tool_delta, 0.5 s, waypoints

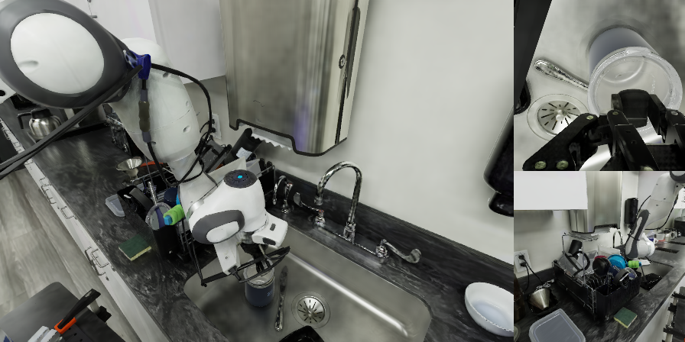R -4 631 523, 11 98 13, -37 -8 92, 30. Camera 618, -1 50 86, 100 3 0

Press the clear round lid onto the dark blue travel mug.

R486508496498497499470
